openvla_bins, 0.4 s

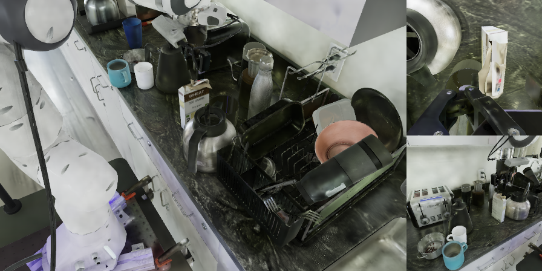R -26 -196 977, 0 70 71, -52 -61 60, 60. Camera 775, 0 -70 -71

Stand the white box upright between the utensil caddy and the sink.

128 151 150 128 128 128 175
